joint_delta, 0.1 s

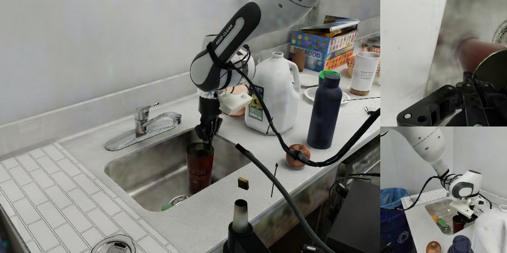R joints -4 33 -6 -112 15 143 -21, 604 -81 -19, -1 11 -99, 0 99 11, 4. Camera 116 714 550, 50 -72 -47, -82 -57 0

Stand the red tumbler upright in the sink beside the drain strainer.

R501499500497499502501497
